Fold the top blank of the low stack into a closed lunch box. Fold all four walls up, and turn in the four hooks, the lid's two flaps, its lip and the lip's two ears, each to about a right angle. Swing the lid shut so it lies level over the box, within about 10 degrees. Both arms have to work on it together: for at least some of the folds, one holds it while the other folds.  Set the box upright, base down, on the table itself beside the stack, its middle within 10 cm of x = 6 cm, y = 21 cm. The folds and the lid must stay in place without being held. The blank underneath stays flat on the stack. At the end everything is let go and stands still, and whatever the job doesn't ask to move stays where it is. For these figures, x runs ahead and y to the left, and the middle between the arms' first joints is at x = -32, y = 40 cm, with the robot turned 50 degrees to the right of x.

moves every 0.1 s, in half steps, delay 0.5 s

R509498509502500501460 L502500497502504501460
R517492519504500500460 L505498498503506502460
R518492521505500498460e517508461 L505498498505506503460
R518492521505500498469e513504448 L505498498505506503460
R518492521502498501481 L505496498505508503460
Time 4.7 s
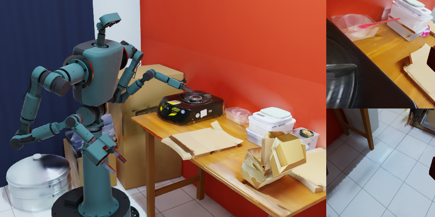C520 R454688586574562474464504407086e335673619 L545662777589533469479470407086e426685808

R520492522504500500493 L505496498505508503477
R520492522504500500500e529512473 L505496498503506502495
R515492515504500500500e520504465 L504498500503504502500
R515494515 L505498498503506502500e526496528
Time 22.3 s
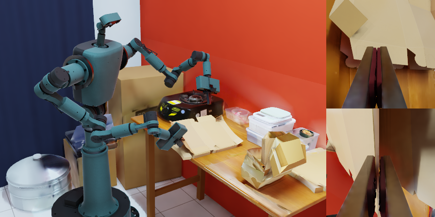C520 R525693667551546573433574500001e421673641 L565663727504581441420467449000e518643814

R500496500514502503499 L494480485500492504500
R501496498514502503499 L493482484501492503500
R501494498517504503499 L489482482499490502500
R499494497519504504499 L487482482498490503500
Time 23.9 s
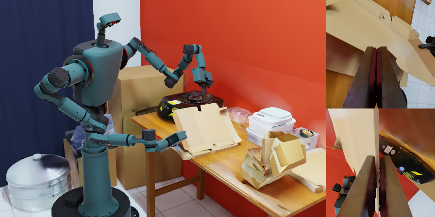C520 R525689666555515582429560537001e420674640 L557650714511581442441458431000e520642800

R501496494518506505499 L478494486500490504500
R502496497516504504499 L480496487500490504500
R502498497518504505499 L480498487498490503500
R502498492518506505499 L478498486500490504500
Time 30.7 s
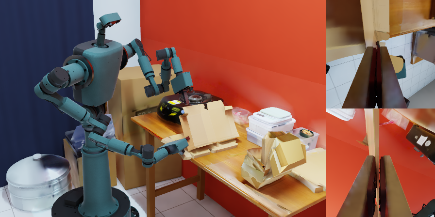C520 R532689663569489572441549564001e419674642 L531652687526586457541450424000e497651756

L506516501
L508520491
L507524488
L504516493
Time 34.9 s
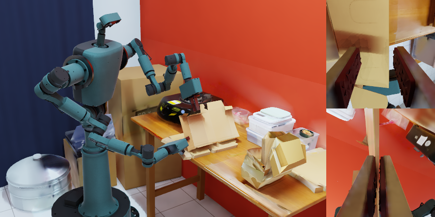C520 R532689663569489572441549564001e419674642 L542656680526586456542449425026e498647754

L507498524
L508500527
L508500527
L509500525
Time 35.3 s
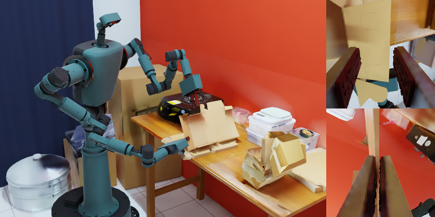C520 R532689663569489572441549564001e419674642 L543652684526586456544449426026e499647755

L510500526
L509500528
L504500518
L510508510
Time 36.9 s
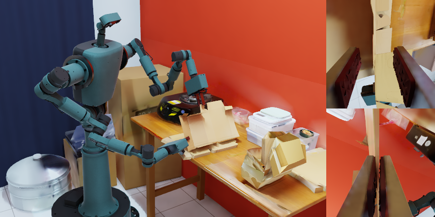C520 R532689663569489572441549564001e419674642 L552657696526586456545449426026e502651763

hold
hold
hold
L500500500500500500479
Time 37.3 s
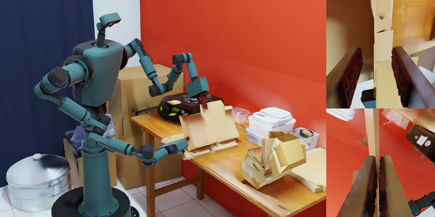C520 R532689663569489572441549564001e419674642 L553660695526586456544449426022e501652763

L500500500500500500479
L500500500500500500493
hold
hold
hold
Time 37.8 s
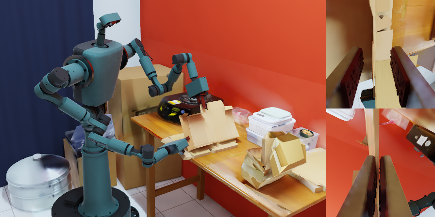C520 R532689663569489572441549564001e419674642 L552660695526586456544449426008e501652763

R493496508499498502499 L493494508505508496500
R486490517498494503499 L487490515507516492500
R485488519498492503499 L486488517505520491500
R489494515498494503499 L490492513504514493500
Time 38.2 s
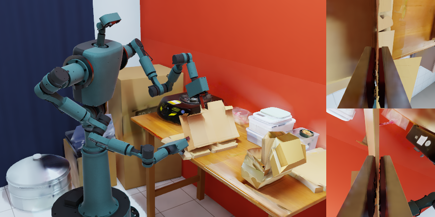C520 R532689663569489572441549564001e419674642 L552660695526586457544449426002e501652763

R489494515498494503499 L489492512506514494500
R485494519500492504499 L485490515507518492500
R483492522500492504499 L484488516508520491500
R489496515498494503499 L491494511506512494500
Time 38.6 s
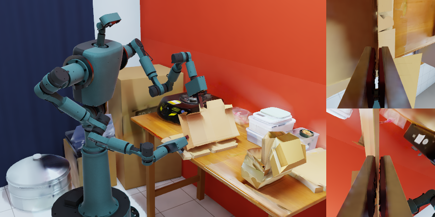C520 R530687665566491574438548561001e418674643 L550658697526586457535450421002e502652764

R490496513500494504499 L491494511506512494500
R485494519502492505499 L485492515507520492500
R483494522501490507499 L484490516507522492500
R490498513500494504499 L490496510505512496500
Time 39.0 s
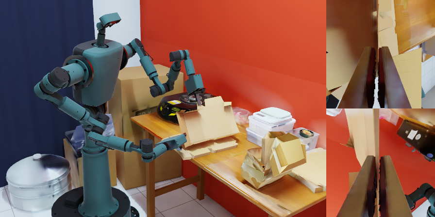C520 R527686669563494578433548557001e418674645 L547656700525587458522452415002e503652767

R490498513501496503499 L491496509506512494500
R485496519502492505499 L486492513508520493500
R483496522501490507499 L484492516508522493500
R490498513 L491496509505512496500
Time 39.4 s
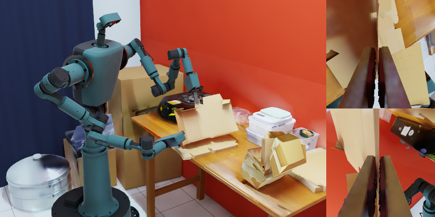C520 R524685673558496581428545553001e417674646 L545655703524588458508455411002e505651769

R490498513503496504499 L491496509506512497500
R485498519503492506499 L486494513510518494500
R482498524502490505499 L483492514511522492500
R482498524502490508499 L483494514510522494500
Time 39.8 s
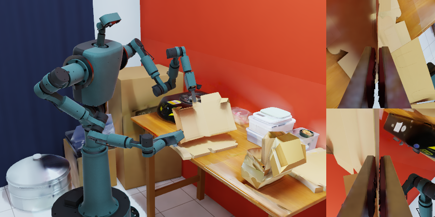C520 R521684676554498584424542549001e417673647 L542653705523589460495460408002e507650770

R483498522502490508499 L483494514510522494500
R483500522503492506499 L483494514510522494500
R485500523505492507499 L484496512509522496500
R484500525504490509499 L484496512511522497500
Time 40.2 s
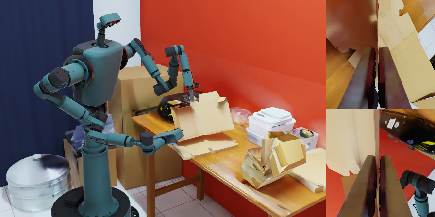C520 R518683680549499587420539546001e417673648 L539652708522590463482466408002e509649772

R483500522505490507499 L484496512511522497500e501492494
R483502522507490508499 L484498512511522497500e499494493
R483502522505490507499 L484500512511520497500
R483502522505490507499 L484498512511522497500
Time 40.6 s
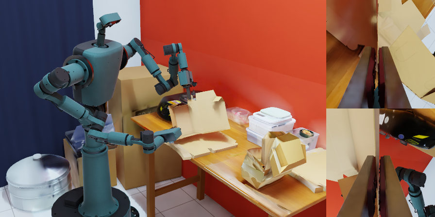C520 R514683685543499590415533541001e417673649 L535652711519592467464475410002e511647772

R485504523507490508499 L484498512511522497500
R485504523507490508499 L485500510512522500500
R483504522507490508499 L485500510512522500500
R484504521507492508499 L485500510512522500500
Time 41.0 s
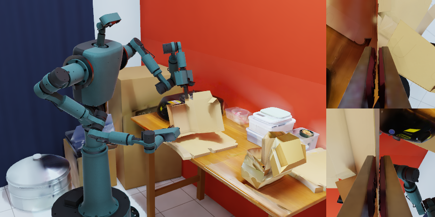C520 R511684690537498593411528536001e417672649 L532651713516594472451483415002e512645772

R485504523509490509499 L483502509512522500500
R485506523509490509499 L485502510511520501500
R490504513504494505499 L493502505506512501500
R491504511504496505499 L493504505506512501500
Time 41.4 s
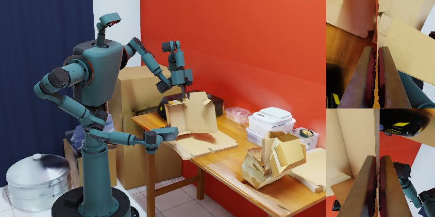C520 R507684695530496595407522530001e418672649 L528651715513596477437490423002e513643772

R488508518508492507499 L486506508509518500500
R486510522509490509499 L484508507511520501500
R490506513505494507499 L491504504506514501500
R497502505 L497500501502504501514
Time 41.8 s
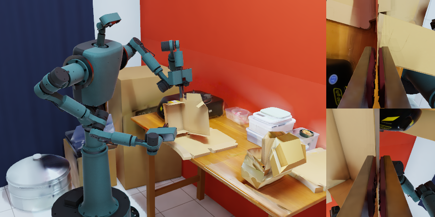C520 R504685699524492597405516525001e419671649 L526652718510598483427495432002e514641771

L500500500500500500510
hold
hold
hold
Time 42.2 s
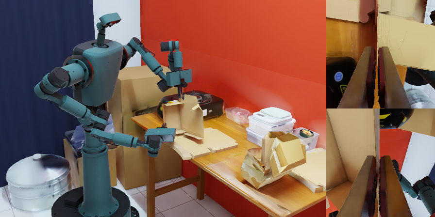C520 R501687703519489598403511520001e420671648 L523653719507599488419499441002e514640771

hold
hold
L496488500500500500511
L491478500500500500511
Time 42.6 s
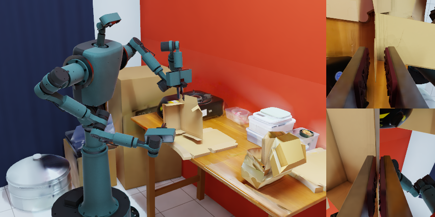C520 R501687703519489598403510520001e420671648 L523653719507599488419499441012e514640771

L493480501
L488494493
L485502487e502494497
L483504486e501496498
L483504486
L486504488
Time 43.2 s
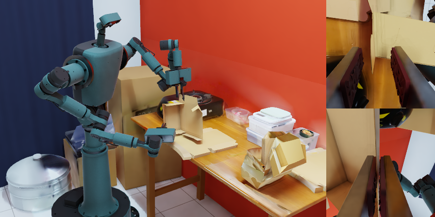C520 R501687703519489598403510520001e420671648 L522650719508599488419499442022e514639770

L492502493
L494504494
L493508492
L493510492
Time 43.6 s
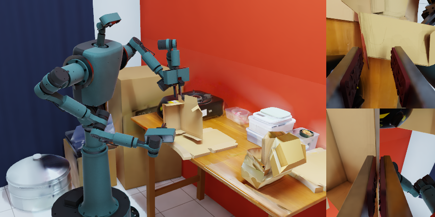C520 R501687703519489598403510520001e420671648 L519650717508599488419499441022e514638768

L495508493
L497508494
L496508495
L496506495
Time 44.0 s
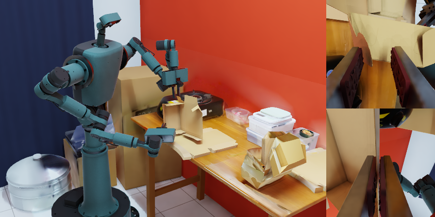C520 R501687703519489598403510520001e420671648 L517651715508599488419499441022e513638767

L496504495
L497502496
L499504497
L501506498
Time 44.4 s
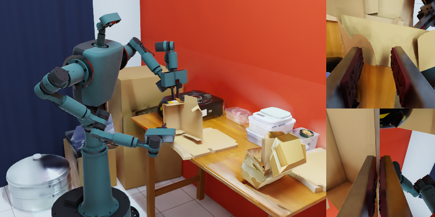C520 R501687703519489598403510520001e420671648 L516653714508599488419499441022e513639767

L499508497
L499508497
L499508497
L500506496
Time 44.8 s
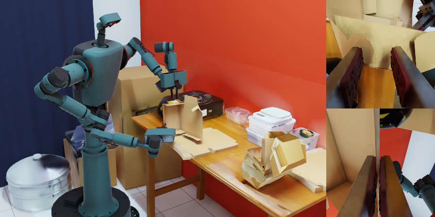C520 R501687703519489598403510520001e420671648 L516654713508599488419499441022e512640766

L500506496
L499508497
L501508498
hold
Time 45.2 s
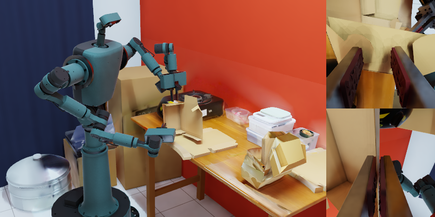C520 R501687703519489598403510520001e420671648 L515655712508599488419499441022e512641766

hold
hold
hold
L503488499
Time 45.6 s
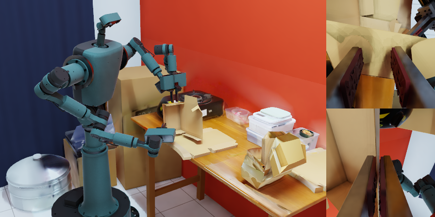C520 R501687703519489598403510520001e420671648 L515657711508599488419499441022e512641767

L505476498
L506472497
L506472497
L508472498
L508474498
L505474498
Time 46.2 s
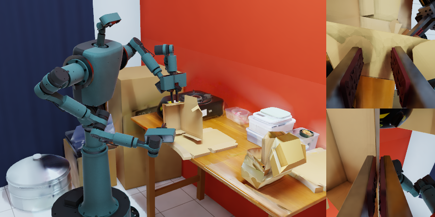C520 R501687703519489598403510520001e420671648 L516655711508599488419499441022e512640766

L514480499500500500506
L523486499500500500506
L525488500
L525488500
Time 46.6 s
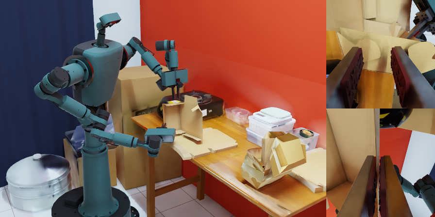C520 R501687703519489598403510520001e420671648 L518649710508599488419499441022e513635764

L526488499e499490493
L525488500e498492492
L525488500
L516492500
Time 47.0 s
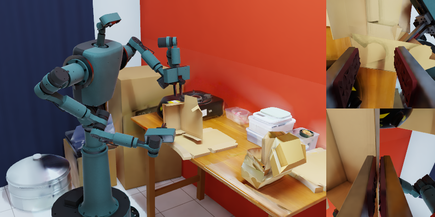C520 R501687703519489598403510520001e420671648 L521646710507599488419499442028e514632764

L513502493
L518508487
L521510487e492504489
L518510489e488508484
